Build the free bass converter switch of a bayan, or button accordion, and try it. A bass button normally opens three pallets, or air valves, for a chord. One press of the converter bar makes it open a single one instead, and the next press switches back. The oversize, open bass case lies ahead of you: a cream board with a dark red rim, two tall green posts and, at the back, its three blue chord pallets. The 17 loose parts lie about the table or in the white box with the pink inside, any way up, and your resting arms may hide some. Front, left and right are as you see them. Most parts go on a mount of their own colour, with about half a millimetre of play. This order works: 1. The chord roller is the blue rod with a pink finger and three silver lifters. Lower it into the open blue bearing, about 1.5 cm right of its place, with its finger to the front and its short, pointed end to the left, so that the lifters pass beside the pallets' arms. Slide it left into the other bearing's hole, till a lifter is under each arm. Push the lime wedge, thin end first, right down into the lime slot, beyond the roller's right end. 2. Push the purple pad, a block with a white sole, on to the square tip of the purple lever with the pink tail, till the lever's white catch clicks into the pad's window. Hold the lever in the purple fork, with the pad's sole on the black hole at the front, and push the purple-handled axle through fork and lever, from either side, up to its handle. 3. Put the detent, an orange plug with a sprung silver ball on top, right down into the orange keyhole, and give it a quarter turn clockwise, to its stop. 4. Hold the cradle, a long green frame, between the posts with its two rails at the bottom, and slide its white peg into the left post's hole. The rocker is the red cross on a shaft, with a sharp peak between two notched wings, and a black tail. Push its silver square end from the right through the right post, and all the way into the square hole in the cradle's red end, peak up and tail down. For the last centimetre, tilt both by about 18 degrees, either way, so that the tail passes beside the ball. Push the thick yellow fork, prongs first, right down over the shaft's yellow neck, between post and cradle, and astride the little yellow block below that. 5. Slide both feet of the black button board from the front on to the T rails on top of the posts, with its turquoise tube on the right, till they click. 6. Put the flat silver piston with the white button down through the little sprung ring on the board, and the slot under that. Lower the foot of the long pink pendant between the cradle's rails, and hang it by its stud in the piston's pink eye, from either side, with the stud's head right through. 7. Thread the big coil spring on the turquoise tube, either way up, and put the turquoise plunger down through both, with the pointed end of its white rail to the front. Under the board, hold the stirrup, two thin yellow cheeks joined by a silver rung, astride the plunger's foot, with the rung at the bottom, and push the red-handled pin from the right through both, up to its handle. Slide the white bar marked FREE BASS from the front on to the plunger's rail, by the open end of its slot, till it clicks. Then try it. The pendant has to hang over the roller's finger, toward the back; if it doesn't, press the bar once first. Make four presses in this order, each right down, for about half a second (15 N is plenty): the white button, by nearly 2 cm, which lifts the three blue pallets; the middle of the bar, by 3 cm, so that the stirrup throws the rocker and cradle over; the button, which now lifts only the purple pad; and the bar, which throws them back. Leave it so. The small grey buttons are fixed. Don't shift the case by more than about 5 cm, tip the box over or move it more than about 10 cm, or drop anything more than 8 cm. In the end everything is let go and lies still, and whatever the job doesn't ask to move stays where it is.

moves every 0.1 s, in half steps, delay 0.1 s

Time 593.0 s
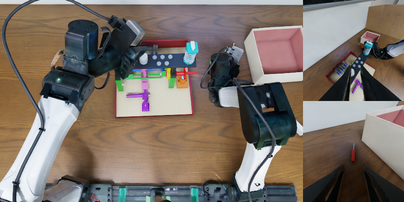C572 R575716366540547579589501454044 L494643333568544558564502423021

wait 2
R509506516
R514512530
R515514534
R512514527
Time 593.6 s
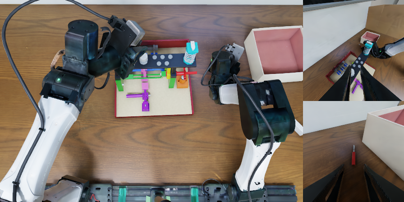C572 R576717369540547579589501454044 L494643333568544558564502423021

R507512524
R506512520
R505510513
R506508511
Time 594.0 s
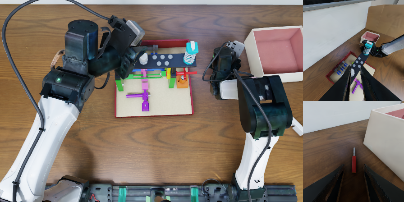C572 R578719373540547579589501454044 L494643333568544558564502423021

R508508512
R507510514
R506510511
R503506507
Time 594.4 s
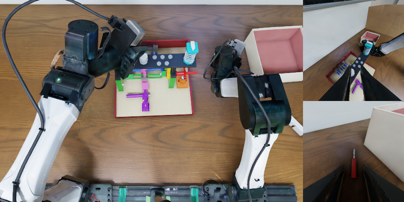C572 R579721375540547579589501454044 L494643333568544558564502423021

hold
hold
hold
hold
R500502500500500500460
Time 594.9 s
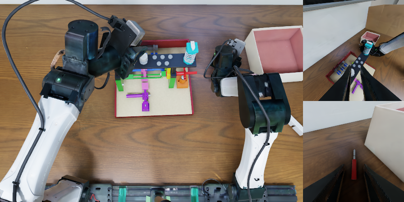C572 R579721376540547579589501454044 L494643333568544558564502423021

R500502500500500500460
R500502500500500500482
R500500500500500500492
R500500500500500500492
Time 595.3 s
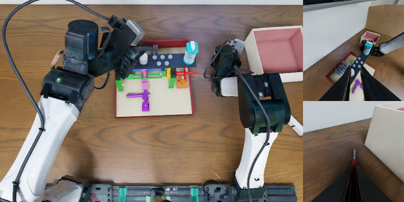C572 R579721376540547579589501454009 L494643333568544558564502423021

R500500500500500500492
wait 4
L462518496479480495531
L424534493459460489531
L396542489448442484515
L389542484447432482500
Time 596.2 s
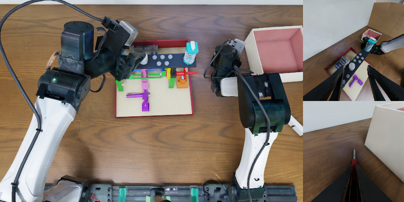C572 R579721376540547579589501454009 L489646332563551559572490431052

L394550479445430480500
L394556481446426478500
L398562481447424478500
L400564482447422478500
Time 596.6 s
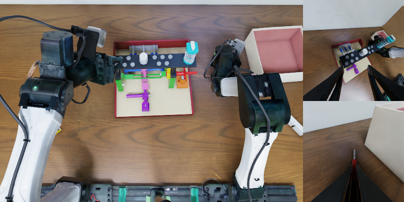C572 R579721376540547579589501454009 L474653329547564561588467466052

L402566480449420479500
L402566478451418479500
L405570475453418479500
L407572475455416482500
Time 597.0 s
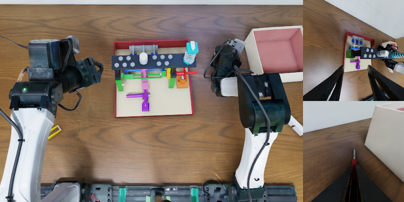C572 R579721376540547579589501454009 L460661327531576557588454512052

L408574471455414482500
L408578469454414484500
L410582464454412484500
L413582460456412486500
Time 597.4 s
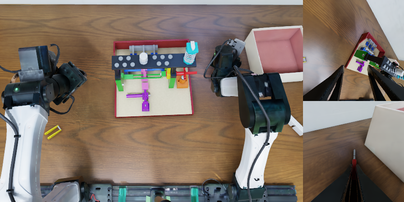C572 R579721376540547579589501454009 L448670326517585549569454556052

L414578452457410489500
L415576448459408491500
L416574443461408493500
L420572437460408495500
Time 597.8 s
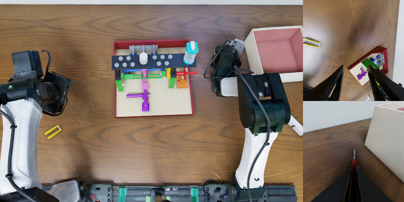C572 R579721376540547579589501454009 L435680322505594535534465587052

L423570430462408498500
L426566426463406500500
L432562419463406502500
L435560416462406504500
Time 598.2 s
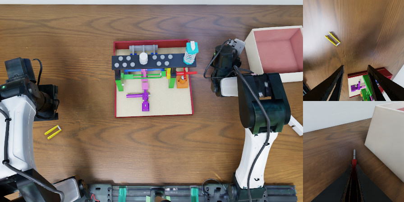C572 R579721376540547579589501454009 L424689316498598520496480598052

L439560413464408506500
L442562409463410508500
L457572427472434508500
L469582446480458508500
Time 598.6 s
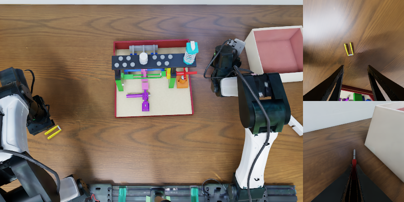C572 R579721376540547579589501454009 L413698306493600501452496588052

L483560466486478507500
L490532471489488504500
L492512480493494505500
L491510484493496505500
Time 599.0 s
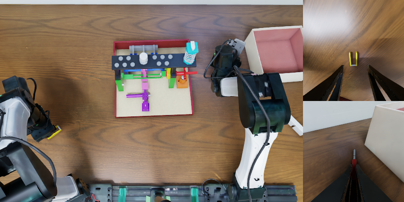C572 R579721376540547579589501454009 L410707302493599493439501579052

L494510482493496505500
L493508484493496505500
L495508487493496503500
L496504491
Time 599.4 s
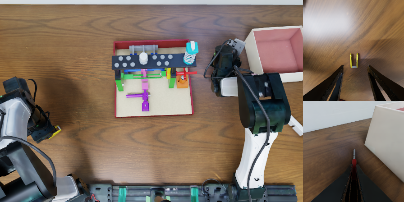C572 R579721376540547579589501454009 L410708300491599492438501578052

L497504493
L499502496
hold
hold
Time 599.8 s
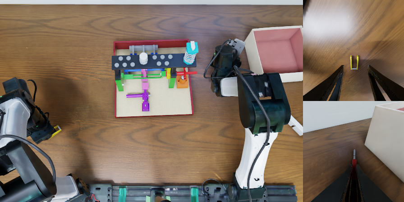C572 R579721376540547579589501454009 L409709300490599490437502578052

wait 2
L500516498
L501530496502502498500
L501534494
L501530496
L500524500
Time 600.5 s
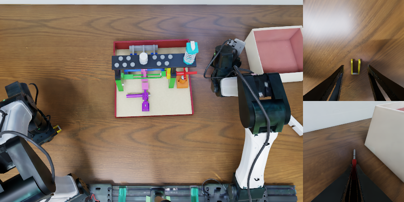C572 R579721376540547579589501454009 L409713298490599490436502577052

L500520500
L502514500
L502514502
L499514504
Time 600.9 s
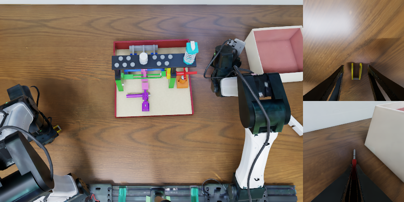C572 R579721376540547579589501454009 L408717298491599490436502577052

L500516502
L500514502
L502508502
L501502504
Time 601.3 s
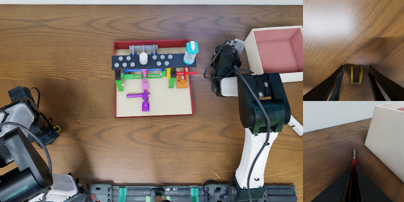C572 R579721376540547579589501454009 L408719298491599490436502577052

L501500504
L501500504
L501500506
L503500505
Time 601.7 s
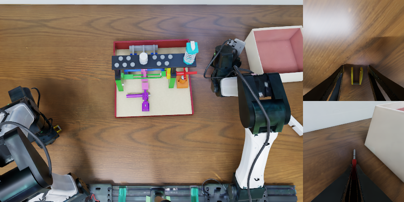C572 R579721376540547579589501454009 L408719298491599490436502577052

L503500505
L503500503
L503500503
hold
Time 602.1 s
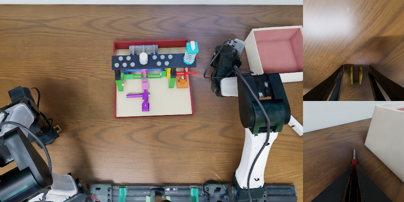C572 R579721376540547579589501454009 L408719298491599490437502578052

hold
L502500502500500500460
L500500502500500500460
L500500500500500500468
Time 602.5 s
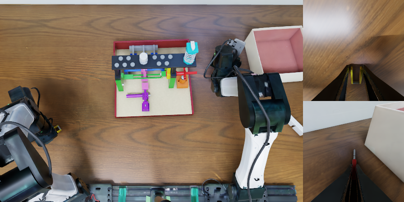C572 R579721376540547579589501454009 L408719298491599490437502578027

L500500500500500500478
L500500500500500500478
L500500500500500500478
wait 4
L500476500
L500454500
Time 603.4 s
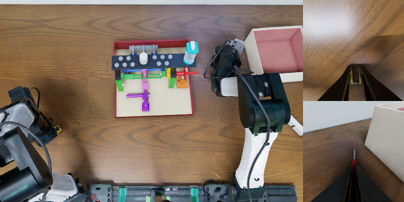C572 R579721376540547579589501454009 L408719298491599490437502578022

L503428525503518503490
L497406561511534505490
L504410591513560505490
L514422602512580503490
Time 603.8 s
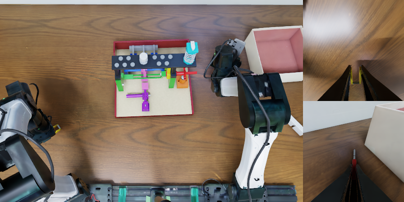C572 R579721376540547579589501454009 L410711299492599488445506583022

L526446604508592502490
L535468600504596501490
L545496594500598500490
L549510595502598500490
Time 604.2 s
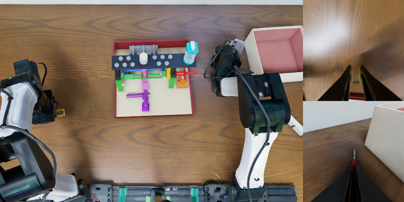C572 R579721376540547579589501454009 L417704314488599496486502599022

L545530584502588500490
L541542573502578502490
L526548547502552502490
L515550526502530500490
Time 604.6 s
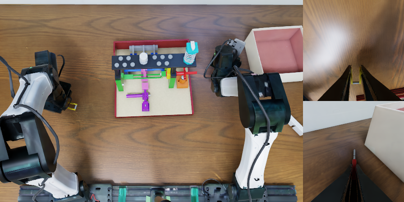C572 R579721376540547579589501454009 L425712325488599502529502596022

L507542506500514500490
L507538495496508499490
L507522497496504499490
L506510499
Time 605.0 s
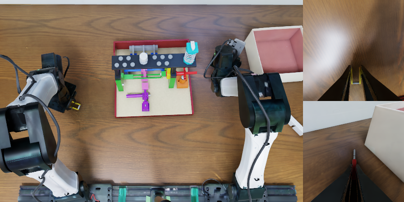C572 R579721376540547579589501454009 L426718326488599504537501593022

L506504499
L506502499
L506502499
L504502499
L504502499
hold
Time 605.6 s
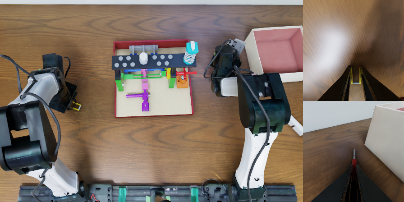C572 R579721376540547579589501454009 L427719326488599503537501593022

hold
hold
hold
L500502500500500500515
L500502500500500500515
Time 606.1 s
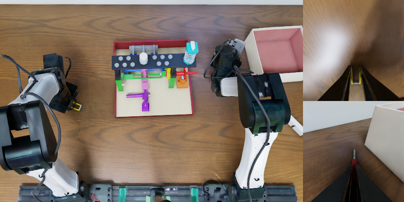C572 R579721376540547579589501454009 L427719326488599503538502593023

L500500500500500500513
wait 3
L500484500
L502468500
L506440501
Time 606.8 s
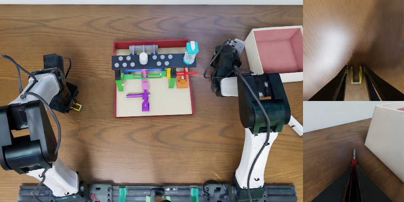C572 R579721376540547579589501454009 L427719325488599502538503593036

L508410510506500501500
L524404522518498518500
L538414523526496532500
L528440510520494531500
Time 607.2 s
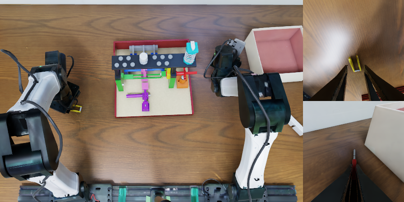C572 R579721376540547579589501454009 L432711324486599501541505591036

L516462491517486534500
L509474479517484536500
L510474482519484535500
L490480498519484525500
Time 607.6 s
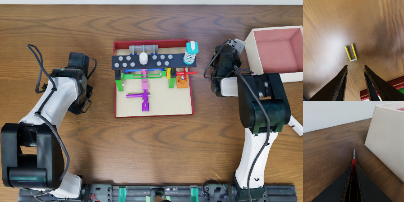C572 R579721376540547579589501454009 L440708322473596507542506591036

L474488505515484516500
L470496504510488510500
L473500502508490508500
L475502503507492508500
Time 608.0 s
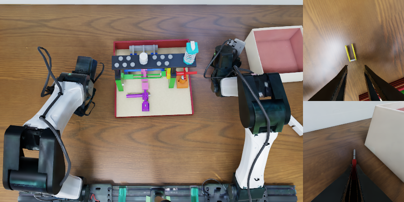C572 R579721376540547579589501454009 L440709322467594511539503592036

L473504500505492507500
L471504500503490507500
L472504498501490506500
L474502498501492506500
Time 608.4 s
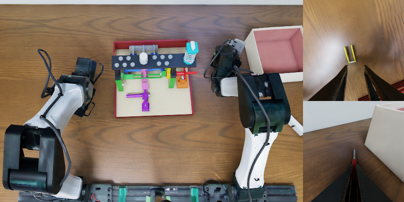C572 R579721376540547579589501454009 L439710323466593512538501592036

L478498499501492506500
L478496497501494506500
L478496497501494506500
L478496497501494506500
